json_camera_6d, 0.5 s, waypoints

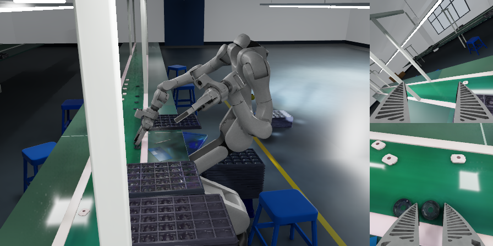R -312 118 2111, -48 86 17, -27 -33 90, 58. L 2 -35 1228, -65 44 -62, -50 37 78, 119. Camera 851, 0 -94 -34
{"right": {"position": [-0.312, 0.118, 2.111], "rotation": [-0.836, -0.386, -0.391, -0.271, -0.329, 0.905], "gripper": 0.058}, "left": {"position": [0.002, -0.035, 1.228], "rotation": [-0.574, -0.819, 0.014, -0.503, 0.366, 0.783], "gripper": 0.119}}

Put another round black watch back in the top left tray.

{"right": {"position": [-0.312, 0.119, 2.111], "rotation": [-0.836, -0.386, -0.390, -0.271, -0.329, 0.905], "gripper": 0.036}, "left": {"position": [0.002, -0.035, 1.228], "rotation": [-0.574, -0.819, 0.015, -0.502, 0.367, 0.783], "gripper": 0.119}}
